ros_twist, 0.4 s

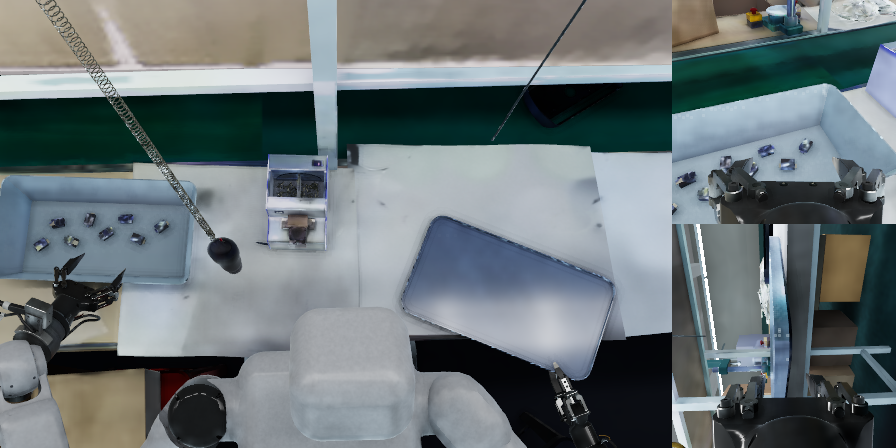R 68 -478 4, 94 33 -5, -5 -2 -100, 45. L 291 444 153, 73 -30 -61, -37 -93 1, 88. Camera -7 -13 1654, 24 -1 -97, -2 -100 0

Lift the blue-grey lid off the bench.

right_twist: {linear: {x: 0.042, y: 0.015, z: 0.001}, angular: {x: 0.04, y: -0.09, z: 0.00}}
right_gripper: {position: 0.001}
left_twist: {linear: {x: 0.000, y: 0.000, z: 0.000}, angular: {x: 0.00, y: 0.00, z: 0.00}}
left_gripper: {position: 0.088}
